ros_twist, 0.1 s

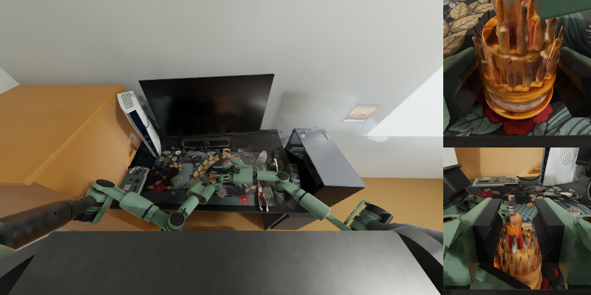R 482 40 96, 17 97 -14, 98 -17 0, 26. L 488 48 29, 79 -35 -50, -41 -91 0, 50. Base. Head 0 49. Camera 106 -1 740, 65 1 -76, 0 -100 -1

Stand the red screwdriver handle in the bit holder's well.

right_twist: {linear: {x: -0.024, y: -0.020, z: 0.056}, angular: {x: 0.06, y: 0.03, z: 0.03}}
right_gripper: {position: 0.028}
left_twist: {linear: {x: 0.000, y: 0.000, z: 0.000}, angular: {x: 0.00, y: 0.00, z: 0.00}}
left_gripper: {position: 0.040}
cmd_vel: {linear: {x: 0.000, y: 0.000}, angular: {z: 0.00}}
head: {pan: 0.00, tilt: 0.00}
